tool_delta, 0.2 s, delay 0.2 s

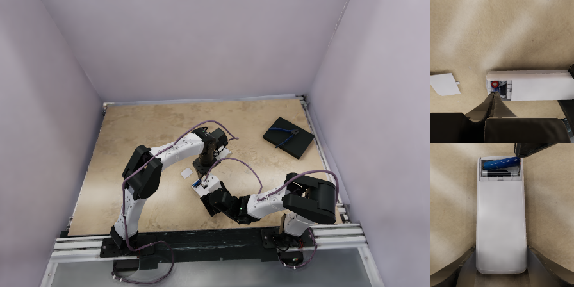R -30 926 346, -54 60 60, 74 0 67, 54. L -75 893 441, 0 100 1, 66 1 -76, 0. Camera 945, -1 83 56, 100 2 0

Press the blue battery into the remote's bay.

R491500499501496499460 L465501503500501499500
